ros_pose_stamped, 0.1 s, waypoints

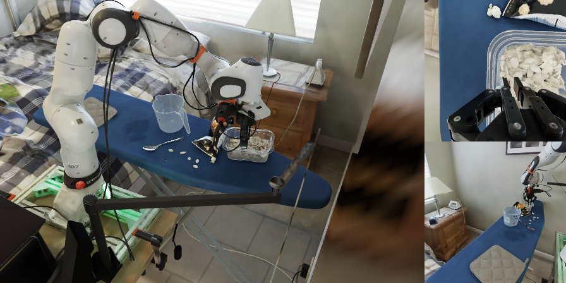R 351 -455 44, -5 -1 -100, 96 26 -5, 15. Camera -690 -792 914, 72 32 -61, 41 -91 0
pose: {position: {x: 0.3508, y: -0.4548, z: 0.0443}, orientation: {x: -0.608, y: -0.793, z: 0.019, w: 0.017}}
gripper: {position: 0.0150}

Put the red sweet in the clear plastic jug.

pose: {position: {x: 0.3533, y: -0.4603, z: 0.0463}, orientation: {x: -0.603, y: -0.797, z: 0.023, w: 0.017}}
gripper: {position: 0.0152}
